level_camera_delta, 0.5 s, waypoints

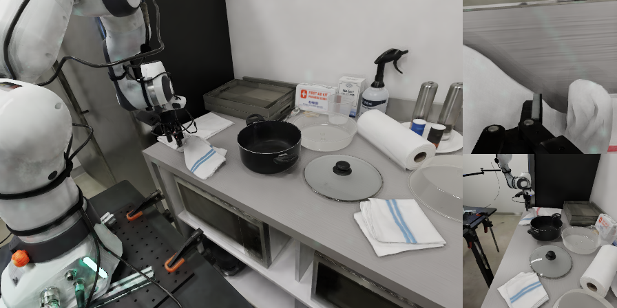R -313 543 929, 0 100 0, -71 0 71, 68. Camera 605, -7 56 83, 99 13 0

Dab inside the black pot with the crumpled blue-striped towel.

R500521503500500500501
